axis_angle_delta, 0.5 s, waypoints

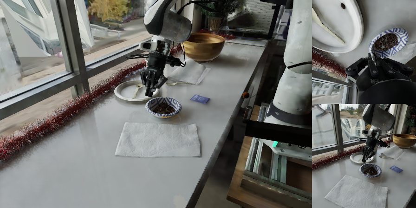R 510 71 72, 2 46 -89, -99 13 4, 12. Camera 103 737 489, 42 -75 -51, -87 -49 0

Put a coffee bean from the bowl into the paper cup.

position: -5.0 1.3 -0.9; rotation: 0.53 -0.34 -0.77 9.9; gripper: 1.3
